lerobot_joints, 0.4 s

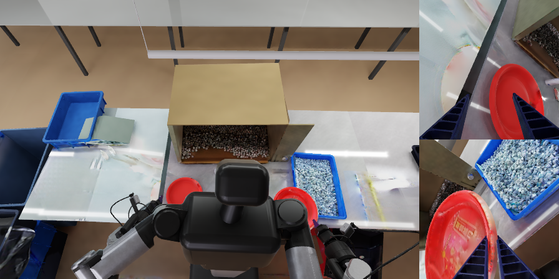R joints 91 -21 -40 -132 35 -46 47, 72 -398 226, 82 6 -57, -42 -62 -66, 13. L joints 60 61 -2 -123 52 -12 50, 199 363 83, 81 -16 -57, 28 -74 61, 63. Camera -194 44 1327, 53 4 -85, 4 -100 -2
{"right_j1.pos": 90.8, "right_j2.pos": -21.4, "right_j3.pos": -39.7, "right_j4.pos": -132.4, "right_j5.pos": 35.3, "right_j6.pos": -45.6, "right_j7.pos": 47.0, "right_grip.pos": 13, "left_j1.pos": 59.9, "left_j2.pos": 61.2, "left_j3.pos": -1.6, "left_j4.pos": -123.0, "left_j5.pos": 51.7, "left_j6.pos": -12.0, "left_j7.pos": 50.5, "left_grip.pos": 61}

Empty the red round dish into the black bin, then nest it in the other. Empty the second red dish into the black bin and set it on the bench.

{"right_j1.pos": 85.7, "right_j2.pos": -22.1, "right_j3.pos": -35.2, "right_j4.pos": -132.0, "right_j5.pos": 40.1, "right_j6.pos": -45.4, "right_j7.pos": 51.0, "right_grip.pos": 0, "left_j1.pos": 59.9, "left_j2.pos": 61.2, "left_j3.pos": -1.6, "left_j4.pos": -123.0, "left_j5.pos": 51.7, "left_j6.pos": -12.0, "left_j7.pos": 50.5, "left_grip.pos": 62}
